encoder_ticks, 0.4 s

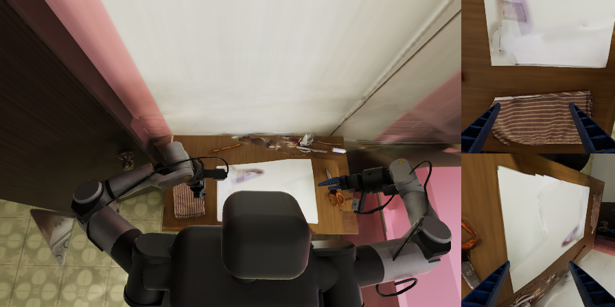R joints -21 -78 40 -67 45 -76 -120, 288 -342 114, -1 71 -70, -2 70 71, 79. L joints -45 60 -53 -120 -112 -75 -68, 294 148 106, 2 -22 -98, -100 -8 -1, 89. Camera 41 23 1220, 32 2 -95, 2 -100 -1
1804,1156,2499,1291,2562,1185,685,79,1532,2730,1446,687,777,1191,1275,89

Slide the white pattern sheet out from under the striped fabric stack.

1806,1156,2499,1291,2562,1186,685,80,1529,2732,1440,686,779,1194,1271,90
